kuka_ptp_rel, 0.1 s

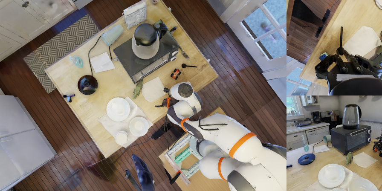R joints -15 1 7 -154 -2 155 53, 415 -54 72, 1 -2 -100, 85 53 0, 29. Camera 493 142 1126, 3 -3 -100, -62 -78 1

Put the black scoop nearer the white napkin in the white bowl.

PTP_REL {A1 -0.05, A2 0.11, A3 -0.01, A4 0.08, A5 0.48, A6 -0.06, A7 -0.58}
GRIP(0.0)
